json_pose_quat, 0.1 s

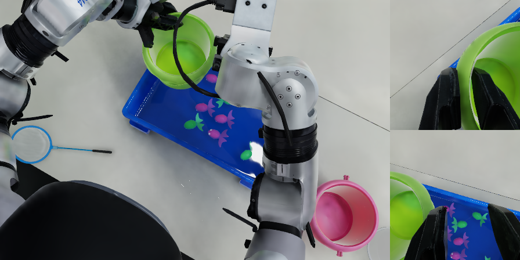R 379 7 221, 60 19 -78, 27 -96 -3, 39. L 395 130 181, 49 -47 -73, -69 -72 0, 15. Camera 111 -44 744, 22 11 -97, 44 -90 0
{"right": {"position": [0.379, 0.007, 0.221], "rotation": [0.059, -0.934, -0.122, -0.330], "gripper": 0.039}, "left": {"position": [0.395, 0.130, 0.181], "rotation": [0.138, 0.864, -0.346, 0.339], "gripper": 0.015}}

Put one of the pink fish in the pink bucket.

{"right": {"position": [0.382, 0.015, 0.195], "rotation": [0.059, -0.930, -0.100, -0.348], "gripper": 0.042}, "left": {"position": [0.388, 0.166, 0.183], "rotation": [0.136, 0.869, -0.330, 0.343], "gripper": 0.000}}
